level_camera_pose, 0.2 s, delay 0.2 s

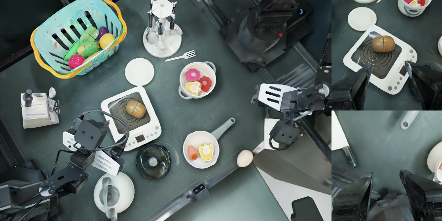R 288 614 128, -19 98 7, -95 -21 23, 39. L -128 572 45, 41 68 61, 86 -6 -50, 53. Camera 716, 1 99 17, 100 -1 0
R572654282481598507405479523039 L468643261541568561586494450053

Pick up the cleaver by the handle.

R588657280500592539400497506030 L469642262536565567588499453050
